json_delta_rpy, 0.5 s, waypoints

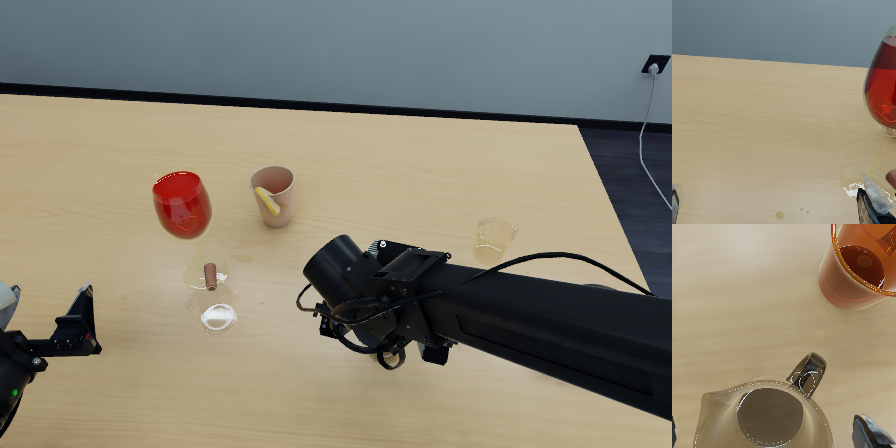R 289 -96 60, 48 -10 -87, -19 -98 1, 88. L 246 314 146, 99 7 -11, 8 -100 5, 88. Camera -30 -55 605, 68 6 -74, 9 -100 0

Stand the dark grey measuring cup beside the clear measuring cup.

{"right": {"position": {"x": 3.9, "y": -1.4, "z": -5.4}, "rotation": {"roll": -0.2, "pitch": -0.2, "yaw": 0.5}, "grip": 0.55}}
